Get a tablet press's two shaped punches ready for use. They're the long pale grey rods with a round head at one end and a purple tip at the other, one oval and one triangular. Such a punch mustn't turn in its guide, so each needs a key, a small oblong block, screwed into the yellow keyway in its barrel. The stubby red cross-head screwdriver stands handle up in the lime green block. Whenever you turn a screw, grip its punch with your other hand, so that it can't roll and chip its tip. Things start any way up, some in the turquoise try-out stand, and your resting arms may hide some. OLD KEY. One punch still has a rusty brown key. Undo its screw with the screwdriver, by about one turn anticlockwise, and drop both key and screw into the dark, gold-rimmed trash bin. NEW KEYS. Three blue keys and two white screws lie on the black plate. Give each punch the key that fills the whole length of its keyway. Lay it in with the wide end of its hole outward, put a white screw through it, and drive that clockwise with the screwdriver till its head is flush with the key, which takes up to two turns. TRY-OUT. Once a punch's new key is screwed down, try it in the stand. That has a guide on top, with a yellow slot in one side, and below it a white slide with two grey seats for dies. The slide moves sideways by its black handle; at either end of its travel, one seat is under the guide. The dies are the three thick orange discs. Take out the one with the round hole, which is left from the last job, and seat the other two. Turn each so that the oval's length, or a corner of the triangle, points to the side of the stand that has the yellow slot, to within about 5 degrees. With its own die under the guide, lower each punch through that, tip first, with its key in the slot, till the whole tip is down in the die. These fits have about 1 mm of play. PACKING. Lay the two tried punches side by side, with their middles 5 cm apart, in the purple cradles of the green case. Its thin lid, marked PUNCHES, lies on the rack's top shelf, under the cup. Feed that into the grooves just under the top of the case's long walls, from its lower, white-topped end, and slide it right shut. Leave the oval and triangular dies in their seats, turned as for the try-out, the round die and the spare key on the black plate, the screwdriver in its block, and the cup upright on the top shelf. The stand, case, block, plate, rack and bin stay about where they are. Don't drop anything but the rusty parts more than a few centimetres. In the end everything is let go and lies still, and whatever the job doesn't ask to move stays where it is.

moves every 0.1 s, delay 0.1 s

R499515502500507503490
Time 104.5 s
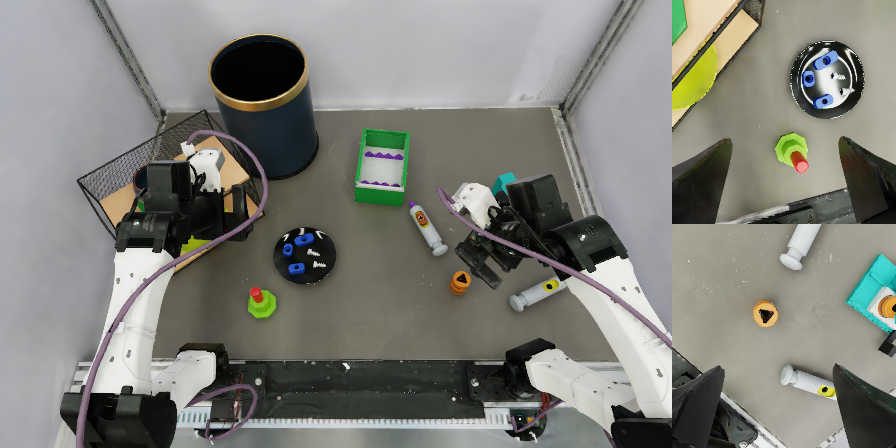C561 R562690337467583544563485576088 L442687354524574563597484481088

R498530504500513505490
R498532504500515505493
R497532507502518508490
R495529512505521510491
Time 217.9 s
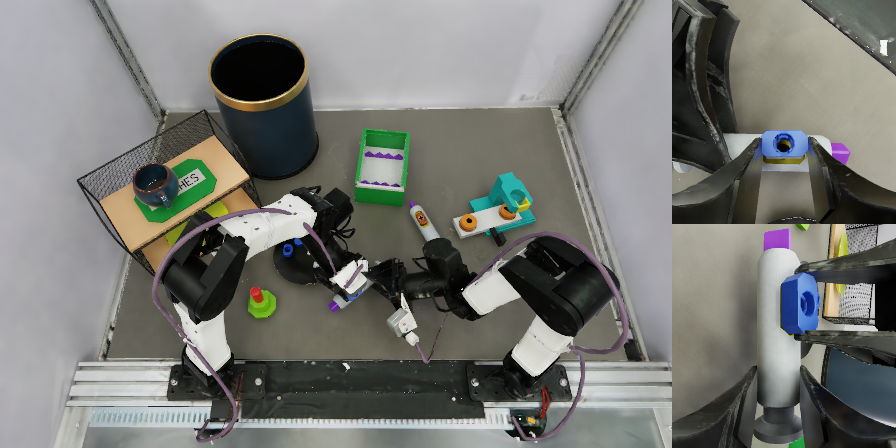C561 R508728339406534499468410528032 L503722329553564444422510438037

L498496504499505502490
R500504497 L498498501499495498490
R500504497 L500498502501486495490
R500504497 L500498502500486496490
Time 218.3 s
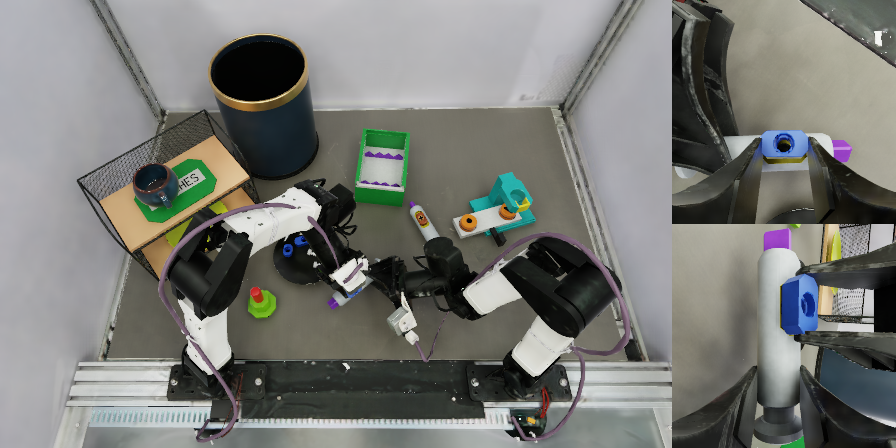C561 R508728340406533500468409527032 L503722329552564443421511440037

R500503497 L501497502500488497490
R500503498 L502497502496499502490
R501505497 L500499499494507505490
R501506497 L500498499494508505490
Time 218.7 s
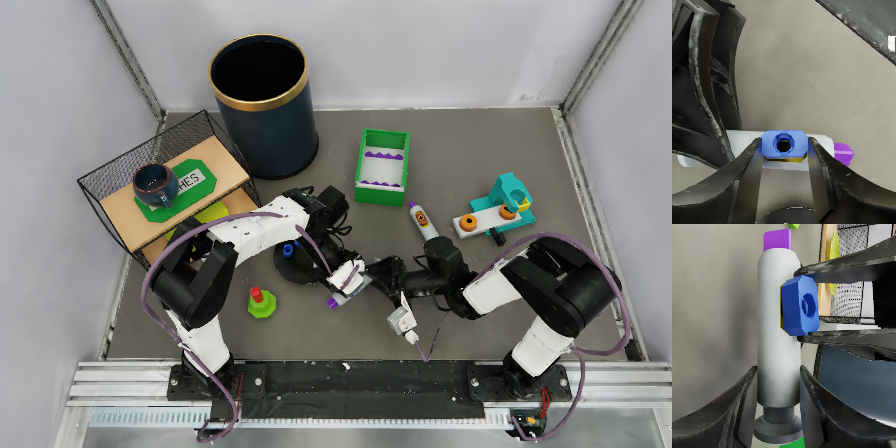C561 R507727340405532500469409526032 L503721330556564447424513436037

R502506497 L500498498496506504490
R501505497 L500500498498499500490
R501504497 L501502499500493497490
R501504497 L502503499499493497490
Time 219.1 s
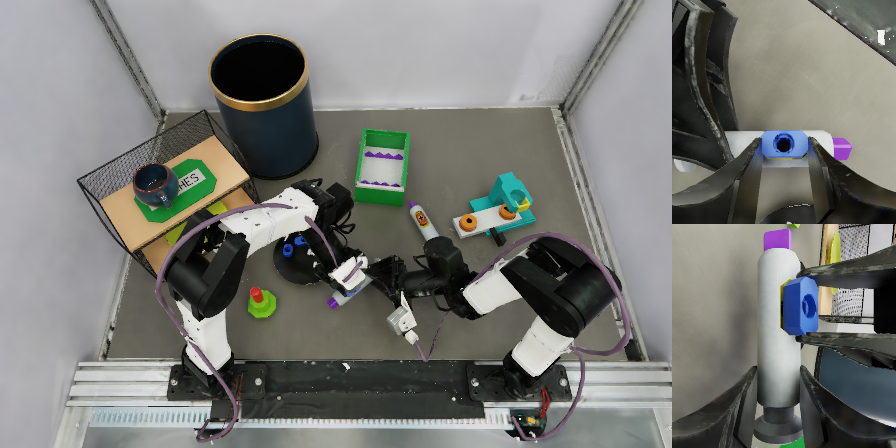C561 R507727340406533500468409527032 L502722330552564444422510439037

R501503497 L501503498499494498490
L502502500498497500490
L501503500497500501490
L501502499
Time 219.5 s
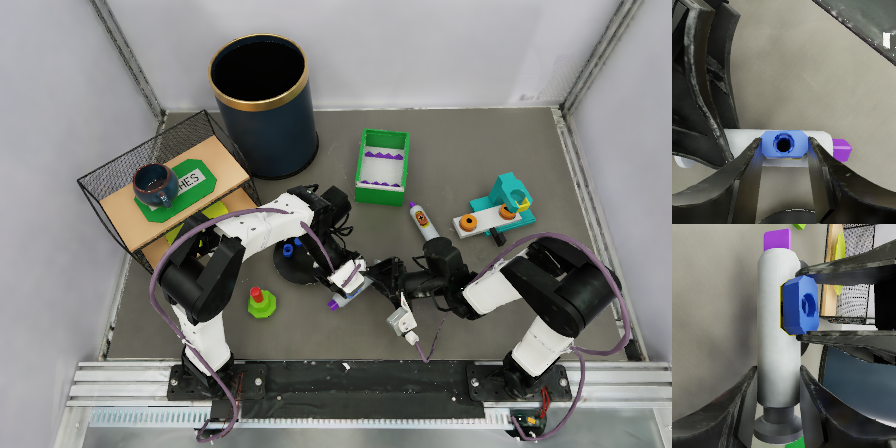C561 R508728340406534499467410528032 L502722329554564446423511437037

L501502499
L502502500
L502502501
L502502501
L502502500
hold
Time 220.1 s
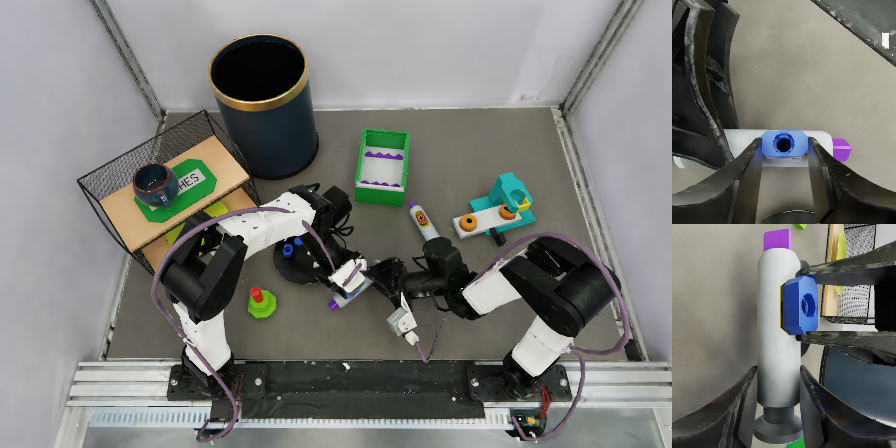C561 R508729339406534499467410528032 L503723329554564444423510437037

hold
hold
hold
hold
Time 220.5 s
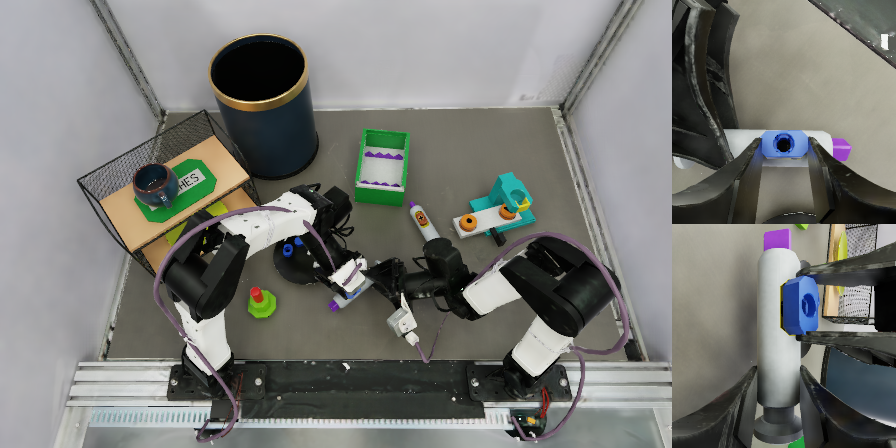C561 R508729339406534499467410529032 L503723329554563444423510437037

R499498500
R499498500
R499498501 L501495499
R499498501 L501490497
R499498501 L500486497500501501490
L499484498500503501490
L499485499
R501503499 L499488498
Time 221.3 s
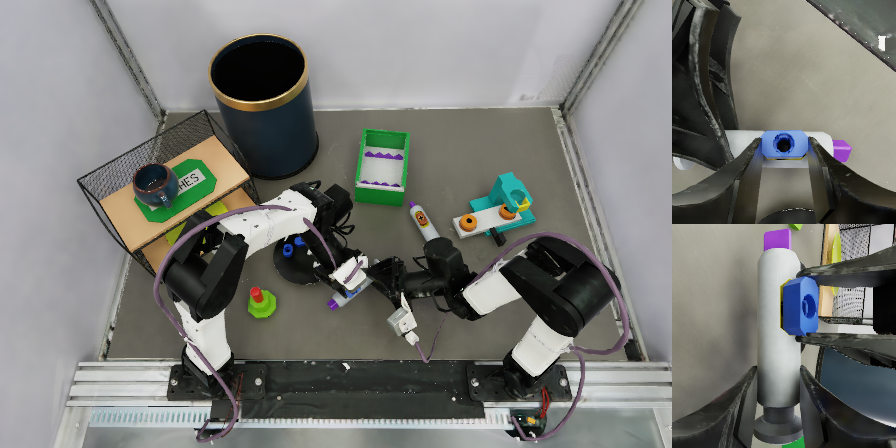C561 R507727340405532500469408526032 L502721330552564444423507437037

R502506498497500497490 L500492497
R503507498497500497490 L501493498
R503507499497501497490 L501493498
R502507499497501497490 L501493498
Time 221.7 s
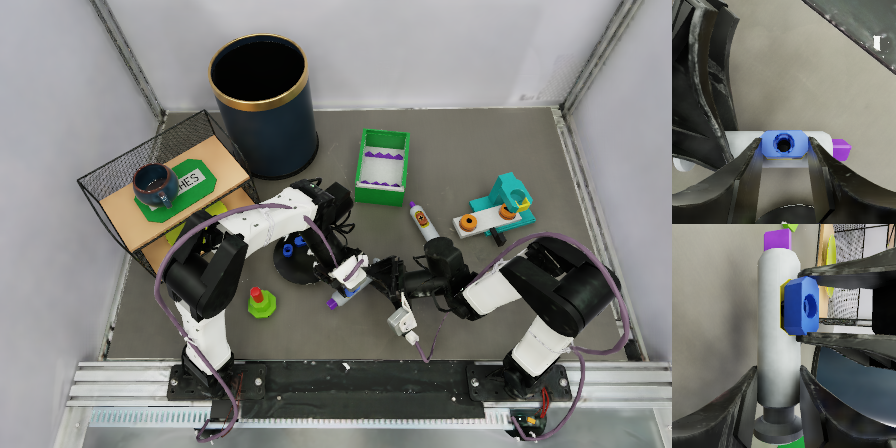C561 R507727339405532499469408526032 L502720329552564443422507437037

R502506499498501497490 L501494498
R501503501 L500495497
R500500502 L499496496
R499498504 L499496496
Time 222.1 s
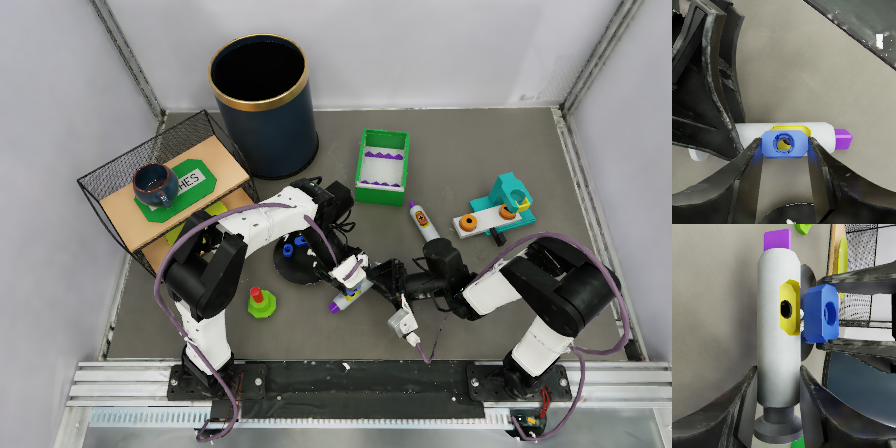C561 R508729338406534497466411529032 L503720330552564443422509438037

R499497504 L500497497
R499497504 L500497497
R499497504 L501497498
R499497504 L501497498
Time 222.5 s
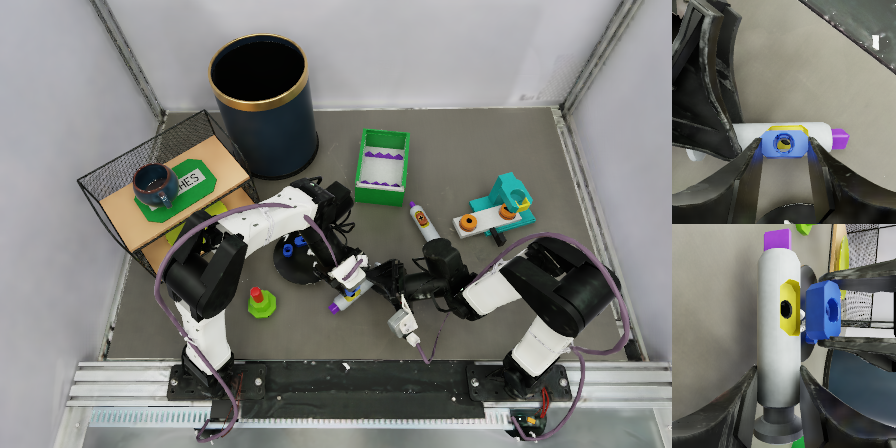C561 R508729338406535498466411529032 L502719329552564443422509439037

R499497504 L501497499
R499496503 L500499499
R499497503
R499497502
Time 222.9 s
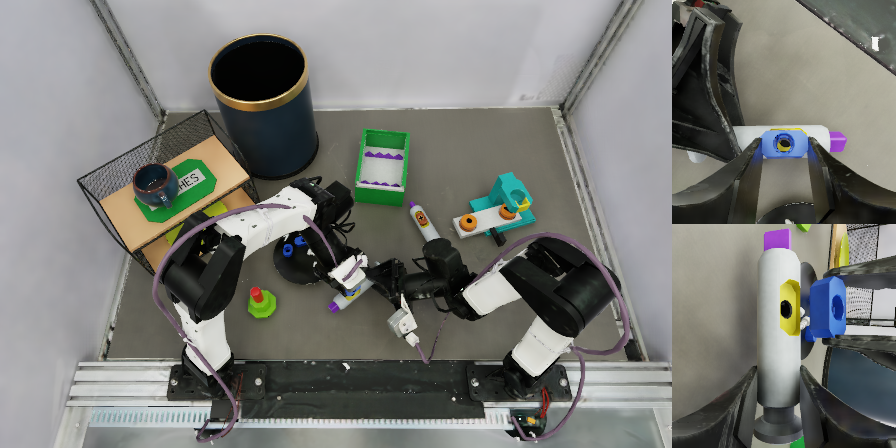C561 R508729339406535499467410529032 L502719329552564443421509439037

R499498501
hold
hold
hold
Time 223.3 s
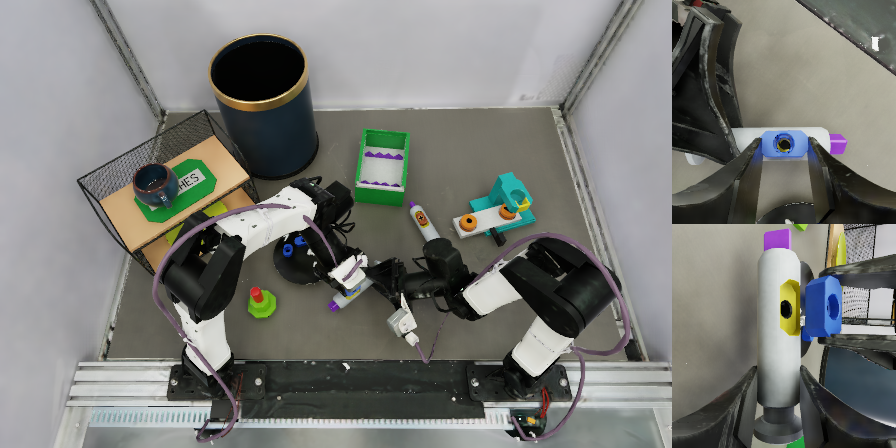C561 R508728339406534499467410528032 L502719329552564443421509439037

hold
L502504497
L504507496
L505510495
L505512497
L504512499
L503511501
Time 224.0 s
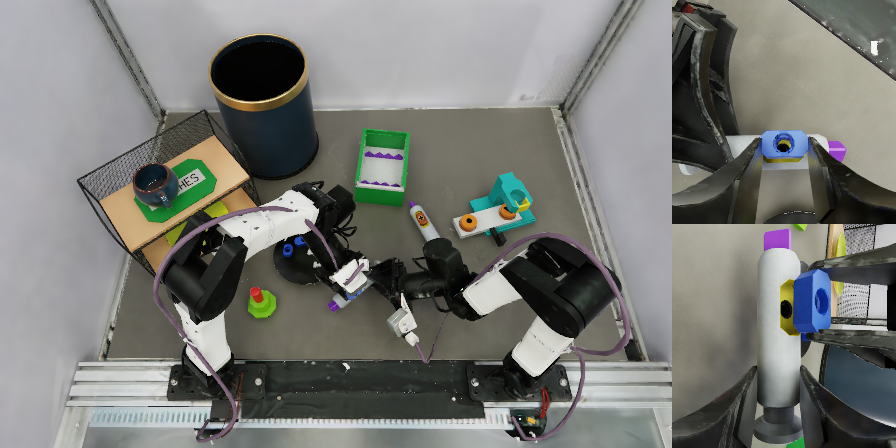C561 R508728339406534499467410528032 L503721328551564443421509439037

L502512502
L501513503
L501512503
L501511502
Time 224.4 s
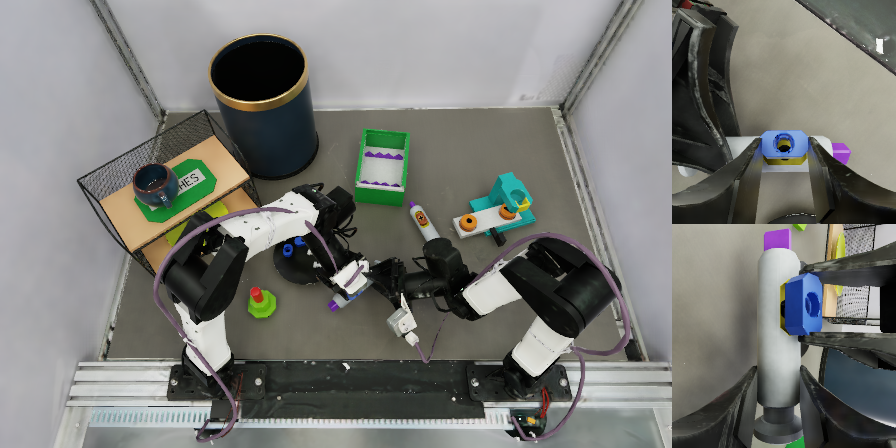C561 R507728339406534499467410528032 L503722328552564443421510439037

L500510502
L500510501
L500511501
L500510501
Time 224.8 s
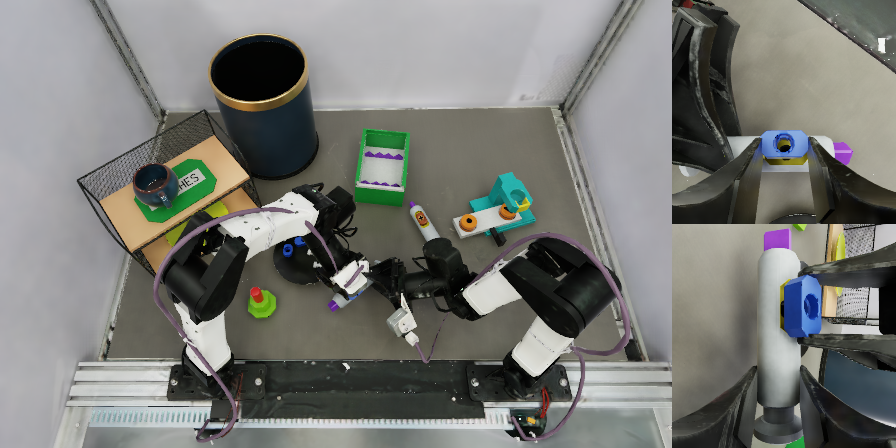C561 R507728339406534499467410528032 L504722328552564444421510439037

L500510501
L499508501
L498507501
R499498500 L497505502
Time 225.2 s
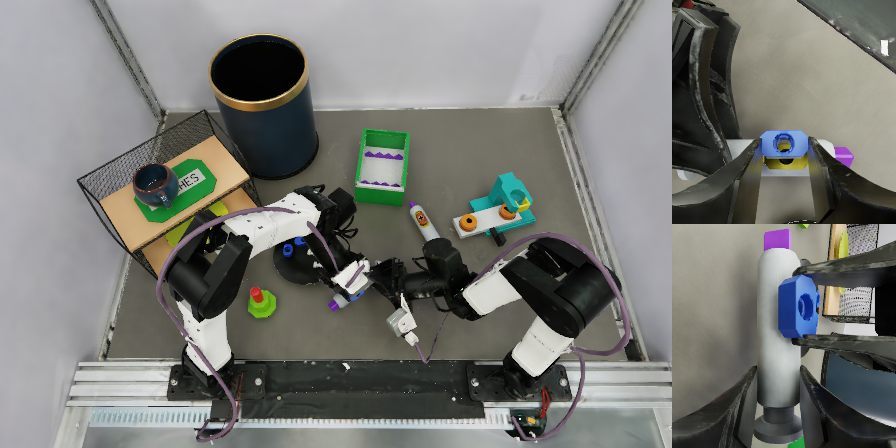C561 R508729339406535500466410529032 L504723328553562442422510439037

R499498499 L497504502
R499497499 L498503502
R499497499 L498503502
R499497499 L498503502
R499497499 L497503502
R499497499 L498503502
R499497499 L498503501
R499498499 L498502501
R499498499 L498502502
R499498499 L498502502
R499498499 L498502501
R499498499 L499502501
R499498499 L499502501
R499498499 L499502501
R499498499 L499502501
R499498499 L498502501
R499498499 L499497500
R499498499 L500492498
R499498500 L498490499502502500490
R499498500 L495488502503503499490
R499498500 L496488502503503498490
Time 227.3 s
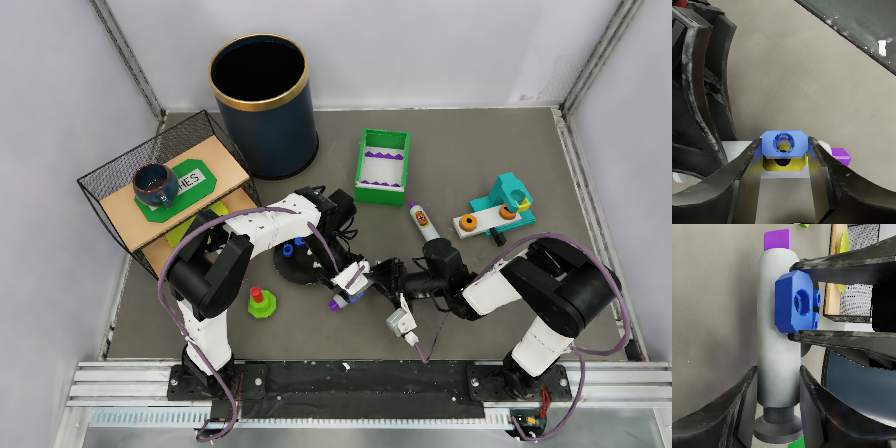C561 R508729339406535500467410528032 L504723328552563442421509439037

L497489501502502498490
L499490500502502498490
L499490501
L499490501
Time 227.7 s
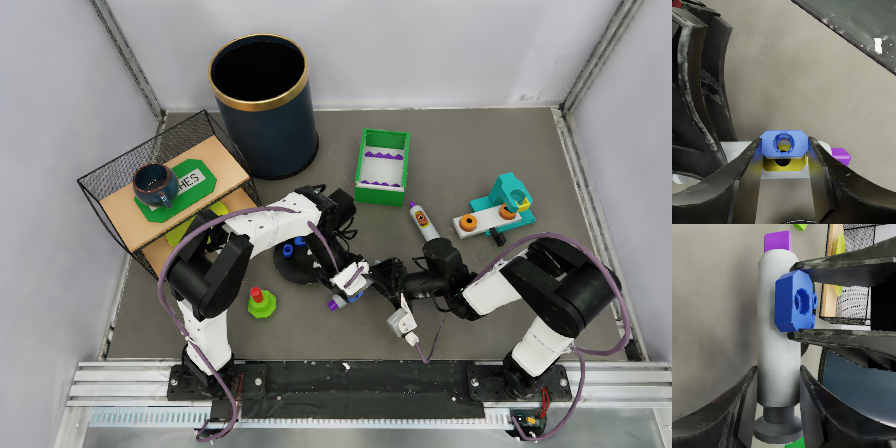C561 R507728339406534499467410527032 L503723327551563441420509440037

L499490501
L500490501
R501502501 L500491501
R502502501 L501492501
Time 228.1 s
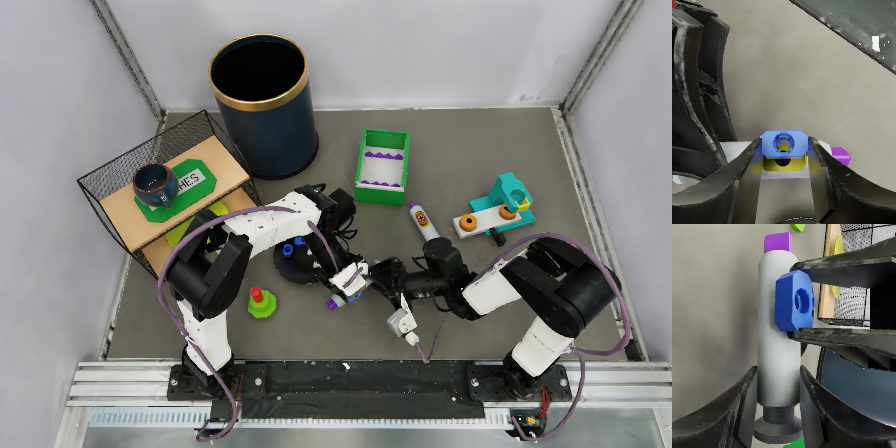C561 R507727339406533499468409526032 L503722327550564442419510442037

R502504500 L502493501
R503505500498501498490 L502495501
R503506500498501498490 L502496501
R503506500498501498490 L502497500
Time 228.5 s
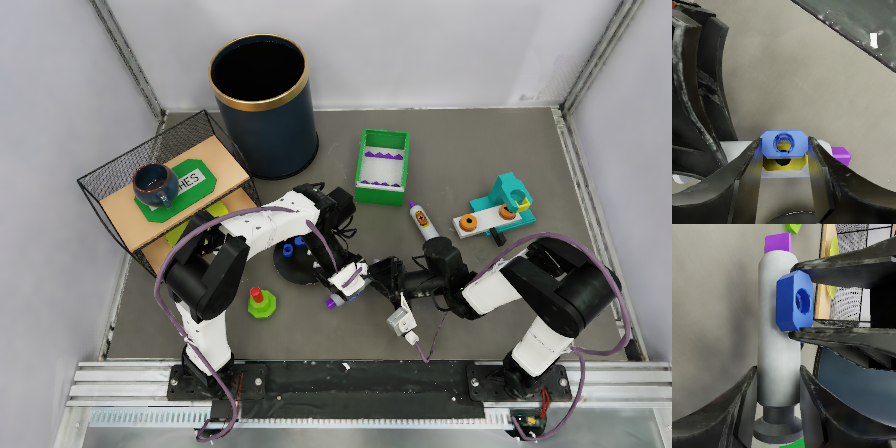C561 R507727339405532498468409526032 L502722328550565442419510442037

R503506500498501498490 L503497500
R503506499498501498490 L503497500
R503506499498501498490 L503497499
R503506499498501498490 L503497499
R503506499498501498490 L503498499
R503506499498501498490 L503498499
R502505499 L503498499
R502505500 L503498499
R502504500 L503498499
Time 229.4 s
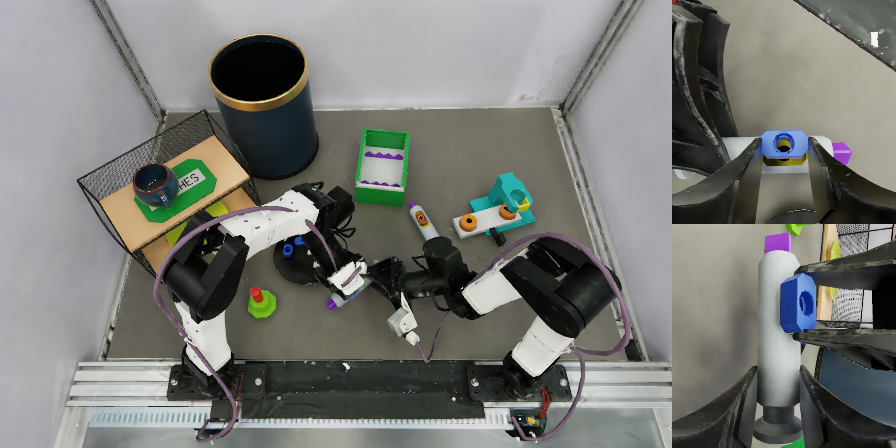C561 R507727339405532497468409526032 L502722328550565442419510442037

R502504501 L503498499
R502503501 L503498499
R502503501 L503498499
R502503501 L503498499
R501503501 L502498499
R501503501 L502498499
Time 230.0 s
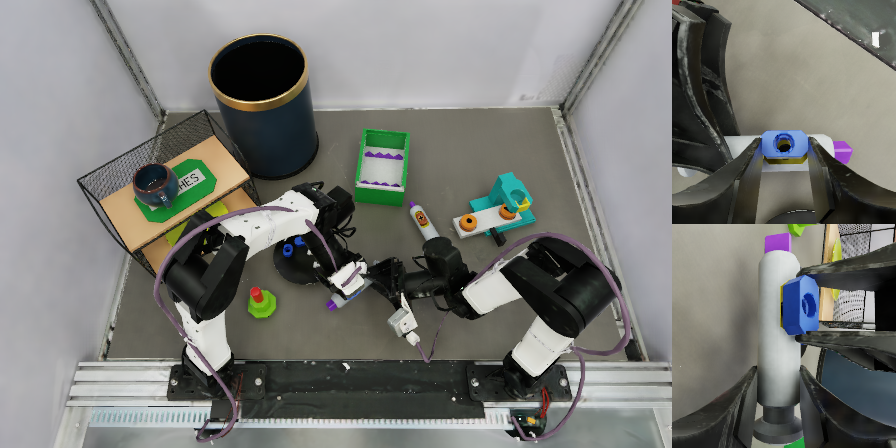C561 R507727339406533497468409527032 L503721328550564442420511442037

R502502501 L501498499
R502502501
hold
hold
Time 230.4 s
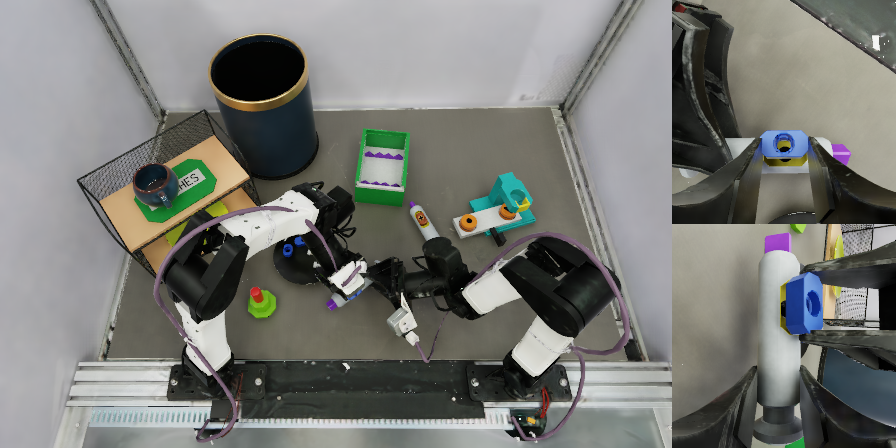C561 R507728339406534498467410527032 L503721328551564442420511441037

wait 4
L498502502
L496504504499502501490
L496504504
L495507504
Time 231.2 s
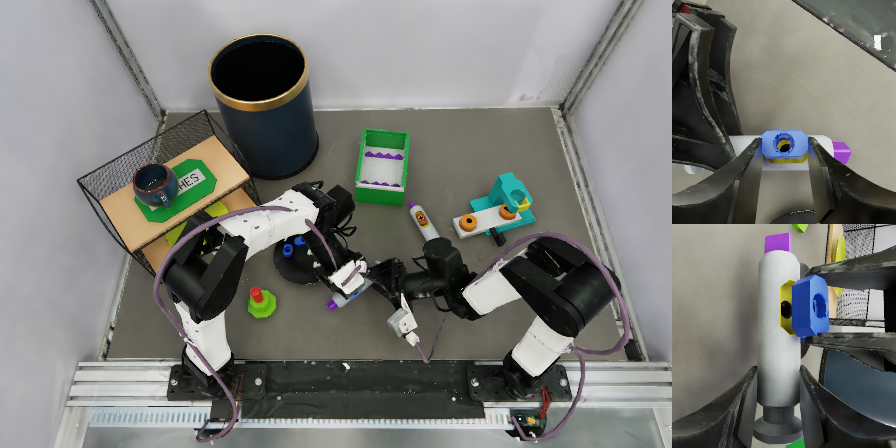C561 R507728339406534498467410528032 L503720329552564443420514442037

L494513501498502503490
L493517499497502504490
L493519499497501504490
L493518499497501504490
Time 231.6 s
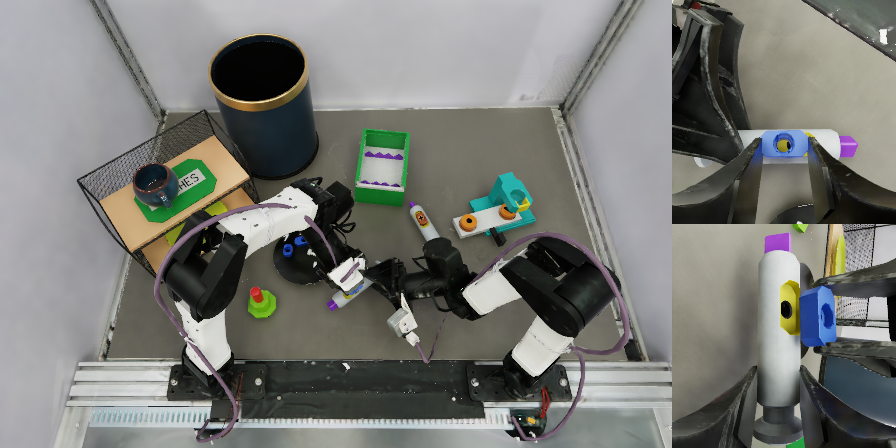C561 R507728339406534498467410528032 L503720330552564443419514443037

L494516499497501504490
L494515498497501504490
L494515498497501504490
L494514498497501504490
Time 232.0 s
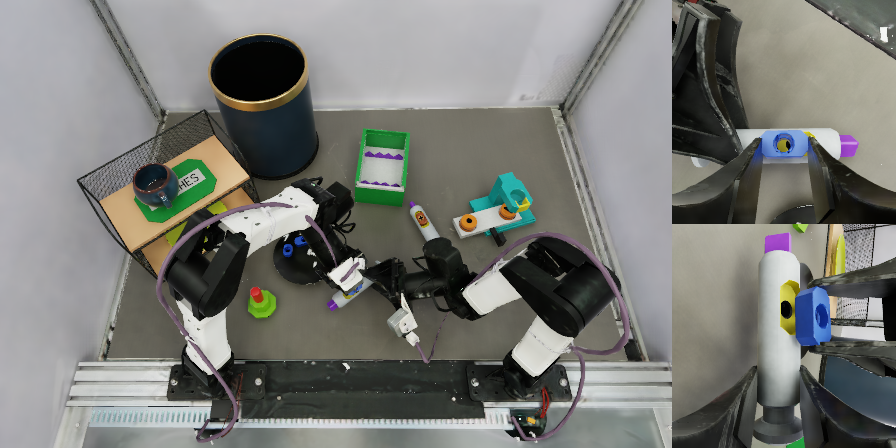C561 R507728339406534498467410528032 L503721330552564443419514443037

L494514498497501504490
L494513498498501503490
L494509498499501503490
R498497501 L494507499499500503490
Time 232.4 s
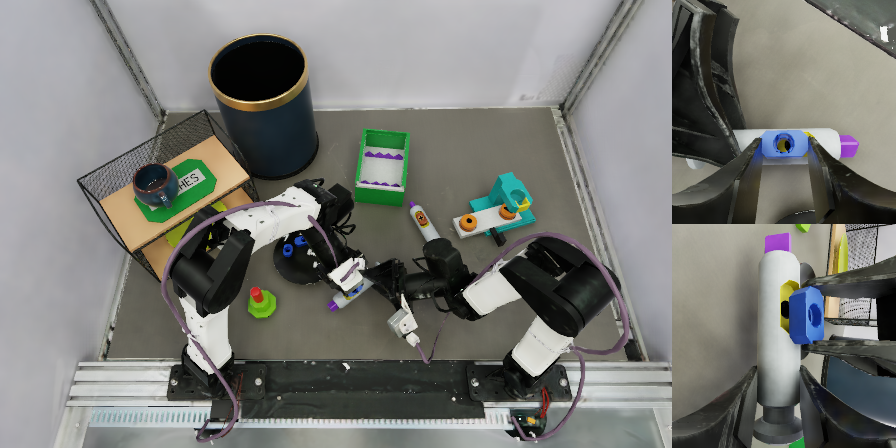C561 R508729339406535499466410528032 L503722330551562441419513443037

R498497501 L494506499499500504490
R498496501 L494506498499500504490
R498496501 L494506498499500504490
R498495501 L494505498500500504490
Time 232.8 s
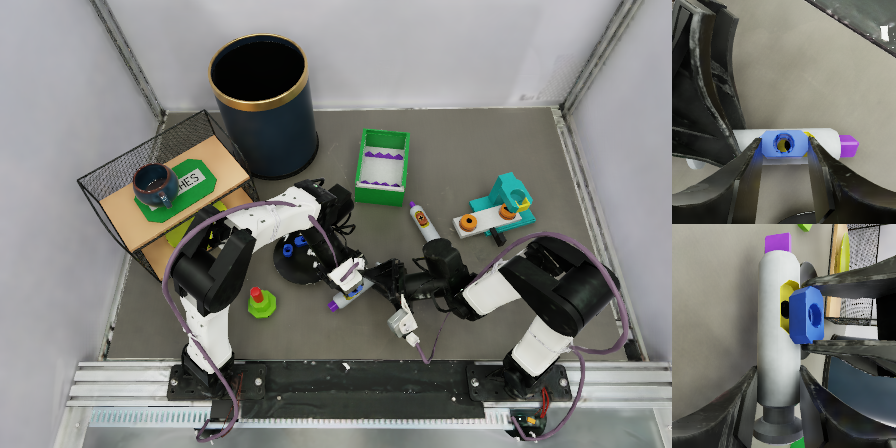C561 R508729339406535499466410529032 L503723330551562441419513443037

R498495501 L494505498500500504490
R498495501 L494505499500500504490
R498495501 L495504499500500503490
R497495501 L496503499
R498495502 L496503499
R498495502 L496503500
R498494502 L496502500
R497494502 L497502500
R497494502 L497502500
R498494502 L497502500
R498495502 L497502500
R498495502 L497502500
R497495501 L497502500
R497495501 L497502500
R497495502 L497502500
R498495502 L497502500
R498495502 L497497498
R498495502 L498493497
R498495502 L498491494
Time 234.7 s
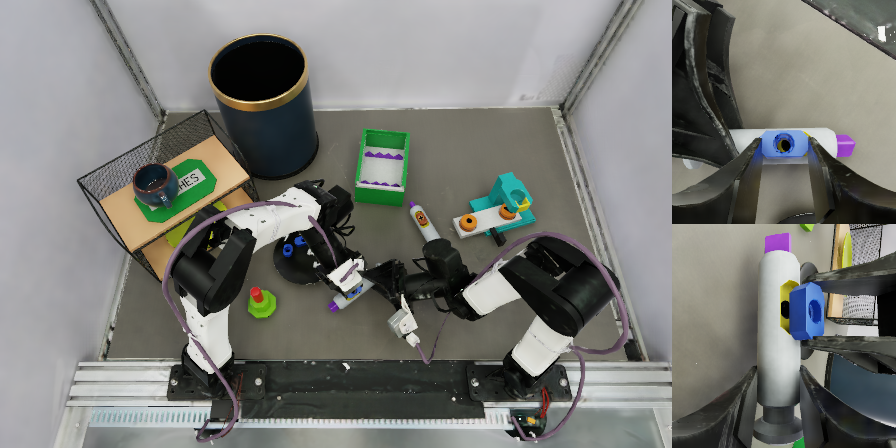C561 R508730339406535498466411529032 L503723329551562440419512443037

R498495502 L498490492
R498496501 L499491493
R499499501 L503490493
R500500502 L504492494
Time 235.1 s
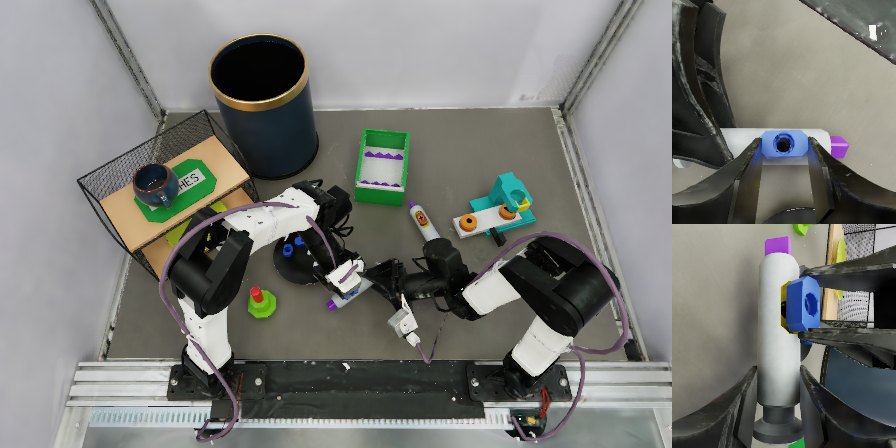C561 R507728338406533497467410528032 L501723329549564441419510443037

R501501502 L504492494
R501501503 L504492495
R501501502 L504493495
R501501502 L504493495
R502502502 L504494495
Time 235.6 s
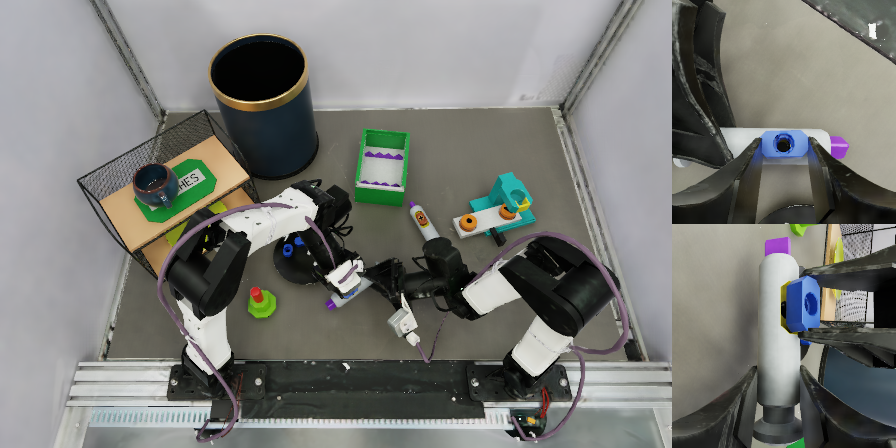C561 R507728339406533497468409527032 L501722329549565442419510442037

R502503501 L504494495
R502503501 L504496495
R502504501 L504496496
R502504502 L503496496
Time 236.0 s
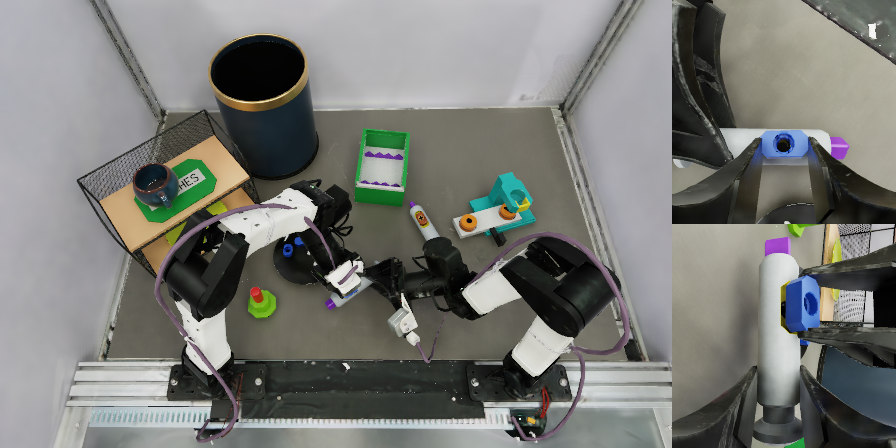C561 R507727339405532497468409527032 L501722329549565442419510443037

R502505501 L503496498
R502505500 L502496498
R502505501 L502496498
R502505501 L502496498
R502504501 L502496498
R502504500 L502497498
R502504500 L502497498
R502504500 L502497498
R502504500 L502497498
R502504500 L502497498
R502504500 L502497499
R501504496 L504498504
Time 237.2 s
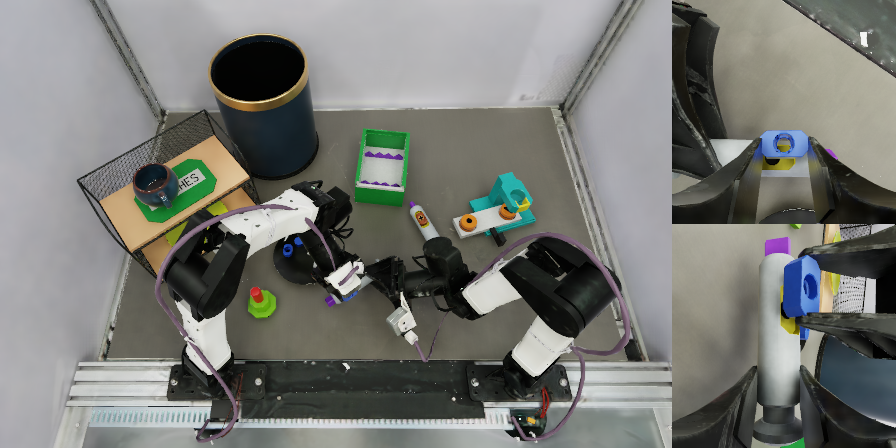C561 R507727341406533502468409526032 L500721326547563439418506443037

R501505492496497499490 L506499510504499496490
R500504492496497499490 L507500511505499496490
R500505491496497499490 L506500511505499496490
R500504492496497499490 L506500510505500497490
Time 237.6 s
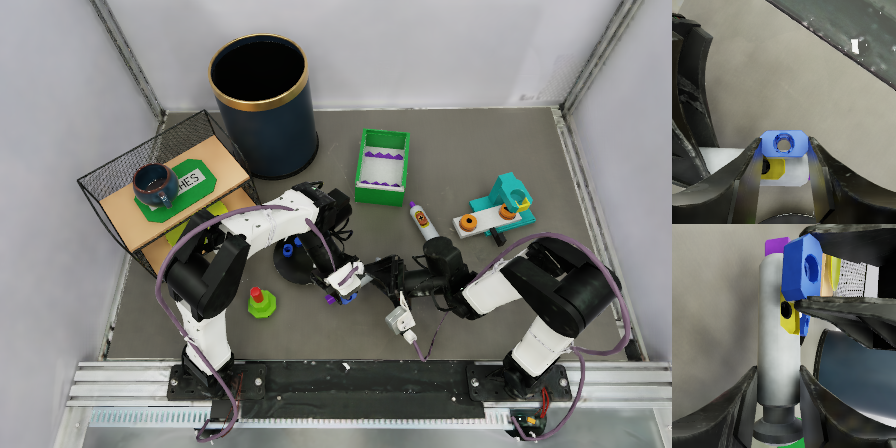C561 R507727341406534502468409526032 L500721326548563439418507443037

R500503493497497500490 L504500508504500498490
R500503495498498500490 L503499506503500498490
R500501497 L501499505
R500501498 L501499503
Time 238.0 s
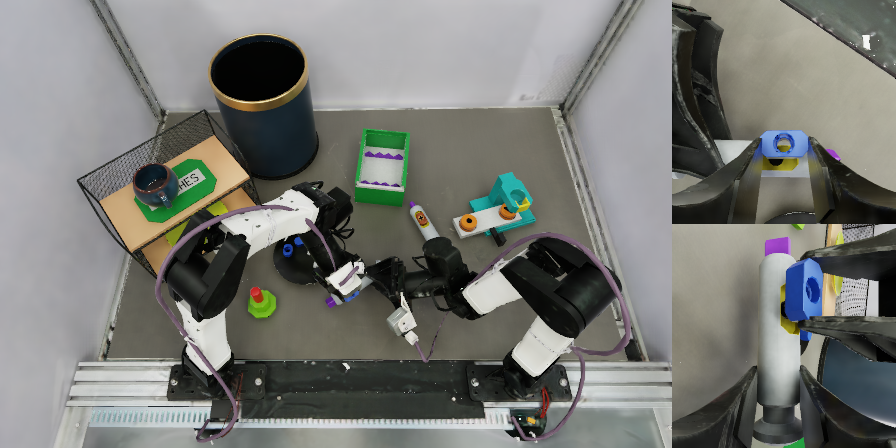C561 R507728339406534499467410527032 L502721327550563441419510443037

R501502499 L500499502
hold
R501502499
L499498503502503499490
R501502499 L498498506504505497490
L497498507504506496490
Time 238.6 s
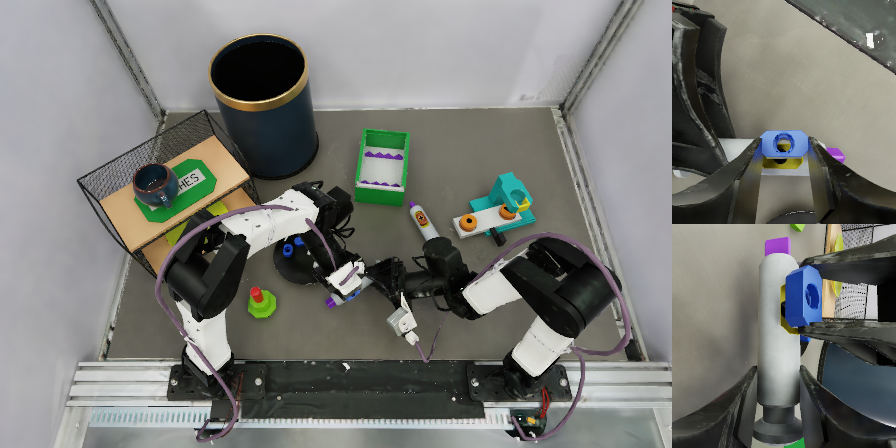C561 R507728339406534499467409527032 L502721328550563441418513444037

L495501504502505498490
L494503501500503501490
L495505498499502502490
L495505498499502503490
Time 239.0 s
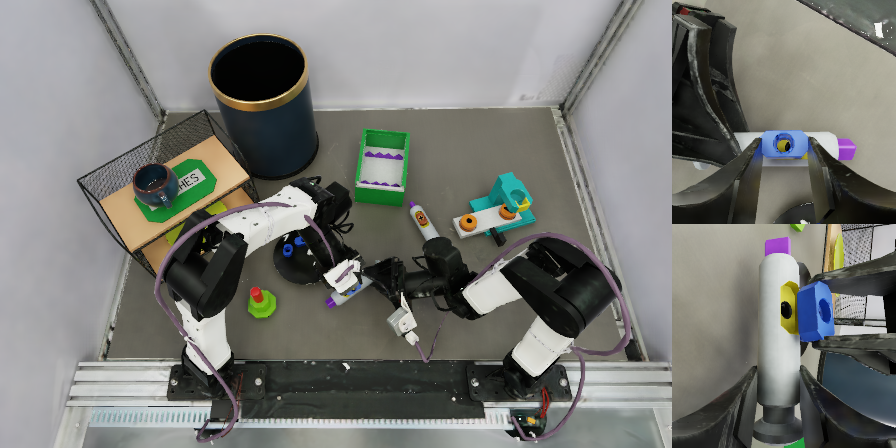C561 R507728339406534499467409527032 L502719330551563442417518447037

L495506498498501503490
R501502499 L495506498498501503490
R501502500 L495506498498501503490
L496506499499501503490
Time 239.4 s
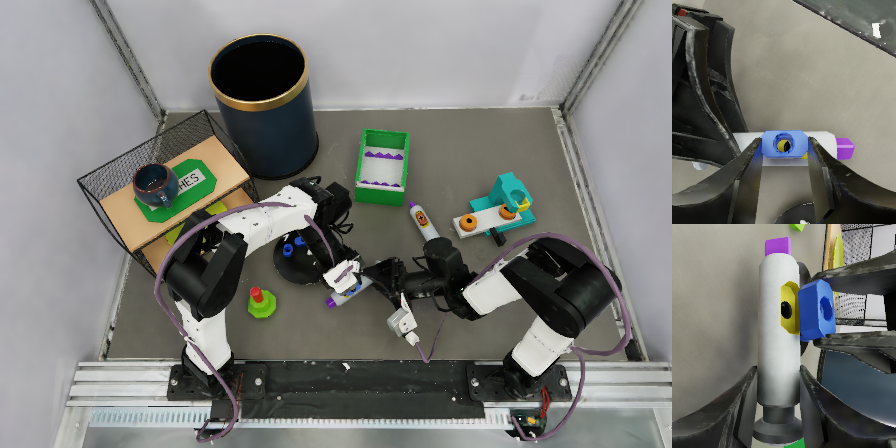C561 R507728339406533499468409527032 L502719329550563441417518448037

L497505500
L498504501
L499502501
hold
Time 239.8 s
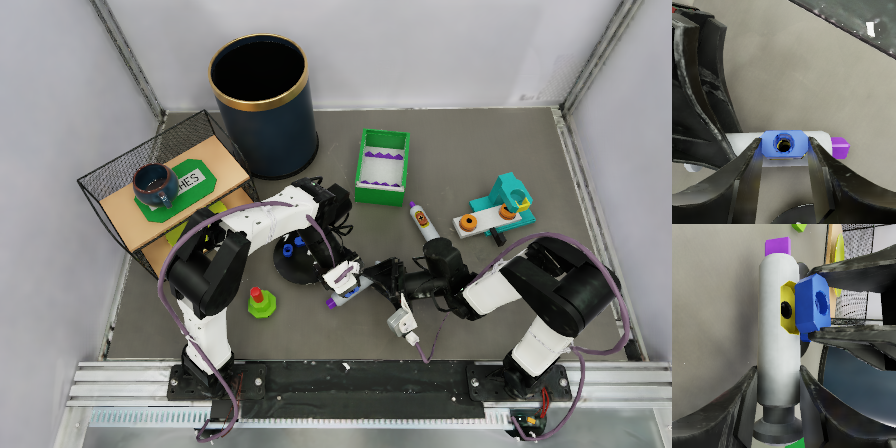C561 R507728339406534499467410527032 L501721329548564440416515448037

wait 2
L500503500
L501506500
L501506500
L500508501
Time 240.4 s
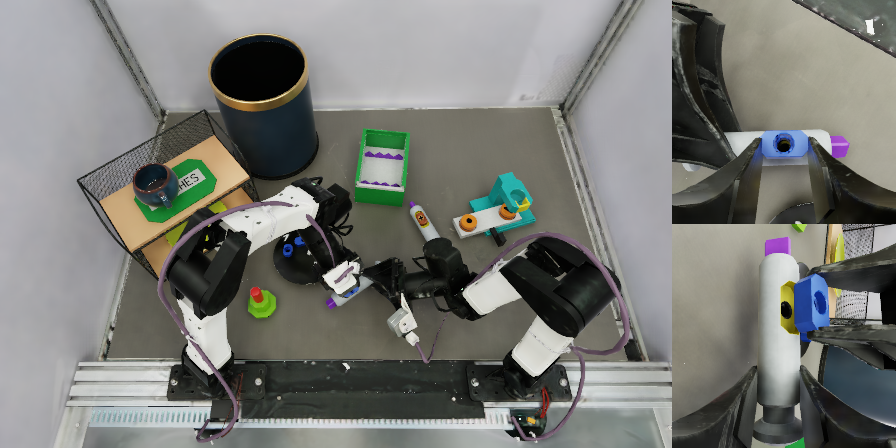C561 R507728339406534499467410527032 L501721329548564440416515448037

L500509502
L500510502
L500511502
L500509501
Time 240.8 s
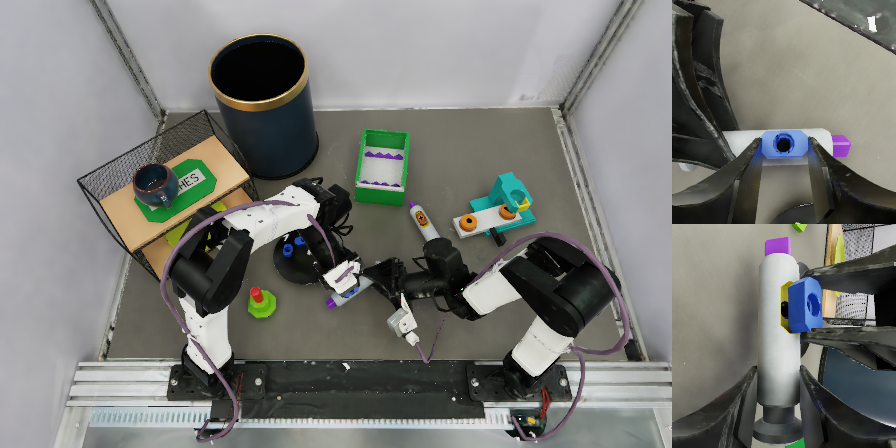C561 R507728339406534499467410528032 L501722330548564440416514448037

L500507501
L500507500
L500507500
L500506500
L500506500
L500506500
R499498499 L499505500
